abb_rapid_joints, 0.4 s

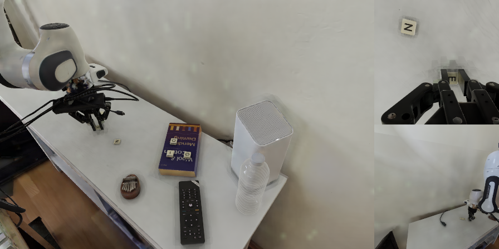R joints 4 41 -5 -142 -25 184 -25, 409 28 24, 0 -1 -100, -78 62 -1, 17. Camera 181 -616 595, 52 50 -70, 66 -75 -5
MoveAbsJ [3.8,41.1,-4.5,-141.9,-25.4,183.6,-25.0], vmax, fine, tool0;
g_MoveTo 17.4;

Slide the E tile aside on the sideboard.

MoveAbsJ [3.2,42.5,-4.5,-141.5,-25.8,184.8,-25.9], vmax, fine, tool0;
g_MoveTo 0.0;
